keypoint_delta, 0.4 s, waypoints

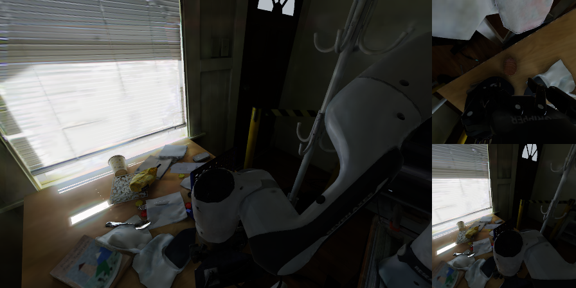R 23 547 254, 6 99 13, -98 8 -20, 72. Camera 662, 2 53 85, 100 -3 0

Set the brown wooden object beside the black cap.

done
